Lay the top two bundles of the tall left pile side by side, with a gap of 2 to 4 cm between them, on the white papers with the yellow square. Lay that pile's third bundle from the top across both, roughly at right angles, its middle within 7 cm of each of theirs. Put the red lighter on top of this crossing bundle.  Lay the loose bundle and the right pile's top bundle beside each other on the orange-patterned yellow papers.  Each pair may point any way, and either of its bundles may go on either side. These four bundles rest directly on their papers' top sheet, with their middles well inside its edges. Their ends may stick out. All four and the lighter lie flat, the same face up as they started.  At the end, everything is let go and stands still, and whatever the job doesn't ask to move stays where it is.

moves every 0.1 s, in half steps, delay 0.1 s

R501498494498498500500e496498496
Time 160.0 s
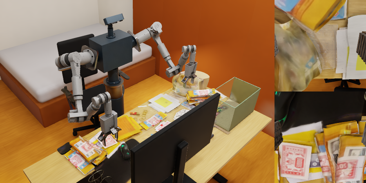C534 R457786531500600496428497431082e415757559 L597788690499600502426500433082e576767720

R502496478492496499500e485492486 L496500500
R509490457482494498500e473486473 L496500500
R514484443474490499500e462476462
R521480436470484499500e449466452
R525480438468478496500e438456445
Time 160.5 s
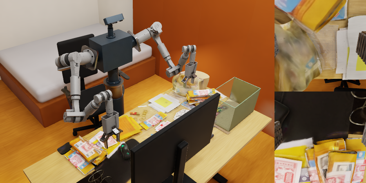C534 R462783522504598480433487427082e409753553 L597788690499600502426500433082e577766720

R524486446470476497500e428446442
R518496464476474499500e422434441
R508510483484474500500e416422442
R492528503492478501500e413414448
R465546524502480504500e412404456
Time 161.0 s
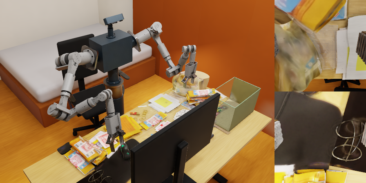C534 R470782514516591462452474417082e390736539 L597788690499600502426500433082e577766720

R433560539511486507500e409394464
R406564546517498510500e416390475
R384562551523508513500e425388484
R373552556527516513500e430388494
R362540551525524513500e435388503
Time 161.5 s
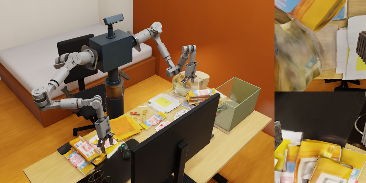C534 R450798529513597478458486411082e369709531 L597788690499600502426500433082e577766720

R363530553525530513500e443394510
R376516547523532511500e454406515
R391506538517532508500e460416518
R413498525511530509500e472434517
R436498519509524507500e482454514
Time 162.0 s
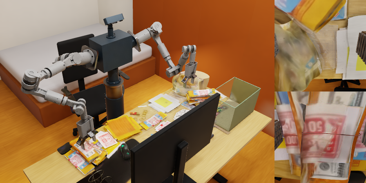C534 R419804543502600498436500423082e356685533 L597788690499600502426500433082e577766720

R465496508506514503500e489470509
R484498498502506502500e496488504
R492500495
R498500496
R498498496
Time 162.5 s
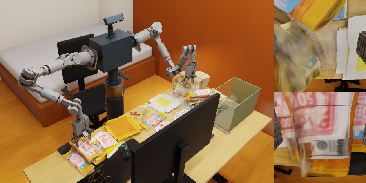C534 R412804546500600502430502429082e354679535 L597788690499600502426500433082e577766720

R496498496
R496500496
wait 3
R500512496498500500500
R501522492
R501526494498498502500
R500522496
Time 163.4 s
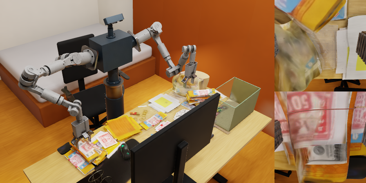C534 R412806544500600501429500429082e354681535 L597788690499600502426500433082e577766720

R502524500
R500528500
R500530502
R500526502e513508495
R500518502e513500495
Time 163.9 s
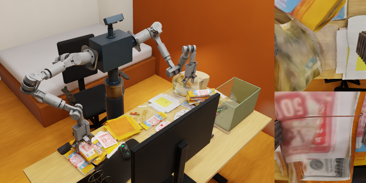C534 R412813544499600500430500429082e355686534 L597788690499600502426500433082e577766720

R498510502
R500504500500500500495
R498500500500500500495
R500500500500500500490
R500500500500500500490
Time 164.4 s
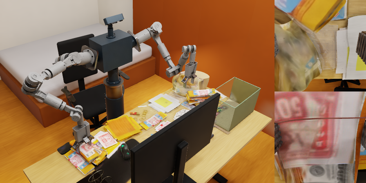C534 R413815544499600500430500429076e357687533 L597788690499600502426500433082e577766720

R500500500500500500490
R500500500500500500490
R500500500500500500490
R500500500500500500495
R500500500500500500495
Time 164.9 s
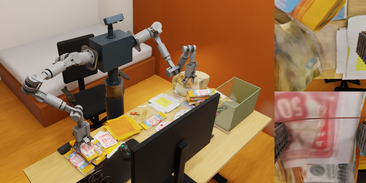C534 R413815544499600500430500429066e357686533 L597788690499600502426500433082e577766720

R500480500500500500495
R500460500500500500505
R528448523500490500500
R553444546500480500500
R537466530500488498500
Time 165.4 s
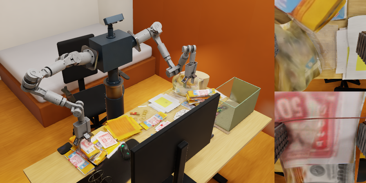C534 R415807547498600500433499426066e357683533 L597788690499600502426500433082e577766720

R515490508
hold
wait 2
R507504507e504508498
R526510521502498500500e521528492
R550518542506494499500e542550485
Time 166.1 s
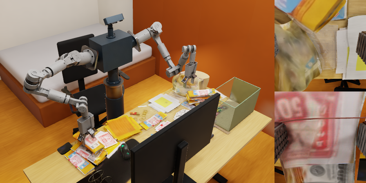C534 R420805551499600501436500423066e362686532 L597788690499600502426500433082e577766720

R574522561506490499500e564570483
R590522576506488499500e590586484
R599518589506486499500e610586492
R604512596502482498500e627582502
R607502602500480498500e639578515
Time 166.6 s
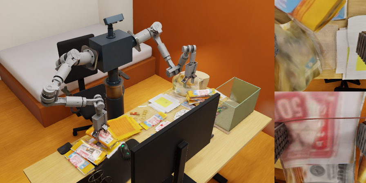C534 R440810569499600505444503417066e382704530 L597788690499600502426500433082e577766720

R599494602498480498500e638564527
R586490592496482498500e627548534
R570486578496486498500e609534536
R553488562496488496500e583522533
R532492540498492498500e550512522
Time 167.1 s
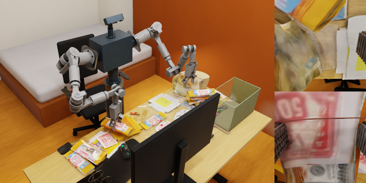C534 R462808592500600501457501410066e413718536 L597788690499600502426500433082e577766720

R512496515e521504510
R504500504
hold
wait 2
R500512500
R500524500
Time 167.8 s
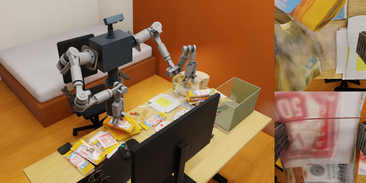C534 R465808595500600500459500409066e419720538 L597788690499600502426500433082e577766720

R498528500
R498528500
R498520502e504496500
R498520502e506494501
R500524498
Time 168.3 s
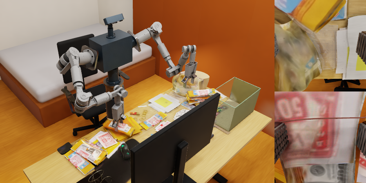C534 R465814595500600500459500409066e418722539 L597788690499600502426500433082e577766720

R500524500
R500516502
R498512500
R498506500500500500515
R500502502500500500515e506492499
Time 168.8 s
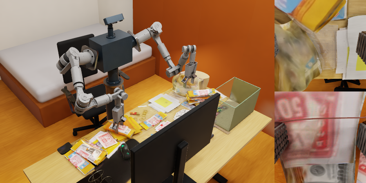C534 R465819595500600500458500409067e418724540 L597788690499600502426500433082e577766720

R500500500500500500513e506490499
R500498498498500500505
hold
hold
hold
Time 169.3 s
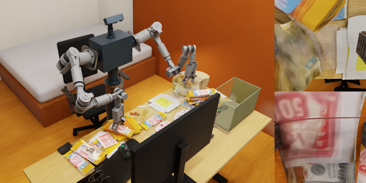C534 R465819595500600500458500409079e420722540 L597788690499600502426500433082e577766720

R500478500
R500456500
R533446514500482498500
R559448529500466498500
R544468521500480498500
R513490506e518486504
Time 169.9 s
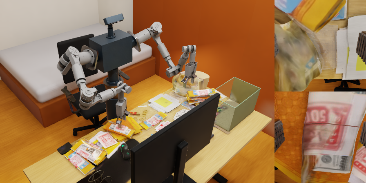C534 R471808598501600500472501404079e426717541 L597788690499600502426500433082e577766720

Re504490500
hold
hold
hold
R504502502500498500500e506500503
R515504506500492502500e515500508
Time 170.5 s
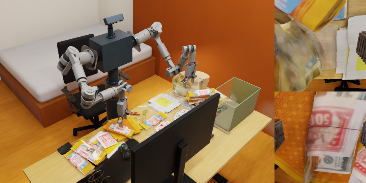C534 R472808599501600500472500404079e428715542 L597788690499600502426500433082e577766720

R531506513502486502500e528502515
R544508521502480500500e536502522
R554512524502474500500e547500529
R565512531504468502500e556500538
R572512536502466502500e561498547
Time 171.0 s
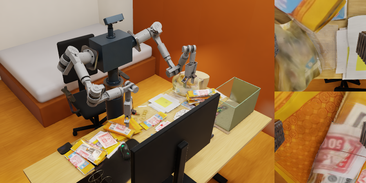C534 R482810603499600502491501400079e437716547 L597788690499600502426500433082e577766720

R578512541502462500500e566496554
R578512543502460498500e564494557
R578510543502460498500e562492561
R576508545500460500500e563490567
R574508544500460498500e559488571
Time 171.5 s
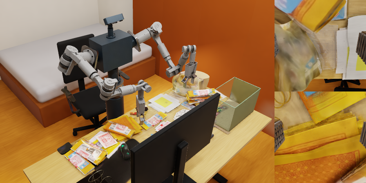C534 R503814613498600503528503404079e453714562 L597788690499600502426500433082e577766720

R570506542500462498500e551486568
R564504537498466498500e547486568
R556502536496468496500e539488563
R547500529496472496500e530490556
R538498524498476498500e523490545
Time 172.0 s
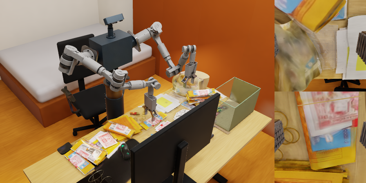C534 R520815623500600501558501419079e465711579 L597788690499600502426500433082e577766720

R528498517498484500500e518492536
R517500510498492500500e510496521
R506500505e503498506
hold
hold
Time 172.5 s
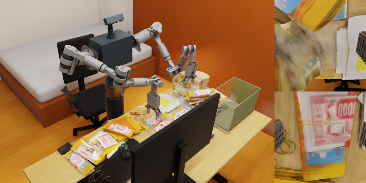C534 R525815626500600500566500425079e469710586 L597788690499600502426500433082e577766720

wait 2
R504510498
R510522499500498500500
R510526499
R506520501
R502522500
R500526500
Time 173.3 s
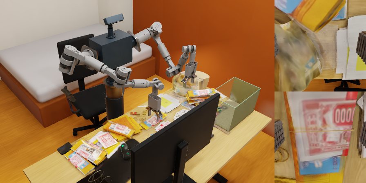C534 R527820626500600500567500426079e469713589 L597788690499600502426500433082e577766720

R498528500
R500520502
R500512502
R500508500
R500504500500498498495
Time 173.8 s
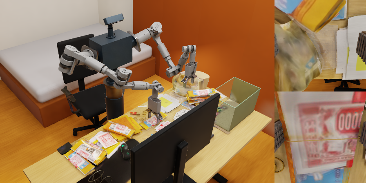C534 R527825626500600500567500426079e469716590 L597788690499600502426500433082e577766720

R500502500500498498495
R498500500500500500495
R500500500500502500490
R500500500500500500490
R500500500500500500490
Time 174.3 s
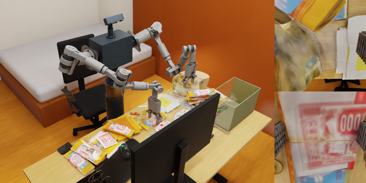C534 R527825626501600500567499426069e469716590 L597788690499600502426500433082e577766720

R500500500500500500490
R500500500500500500495
R500500500500500500495
R500480500500500500495
R500460500500500500505
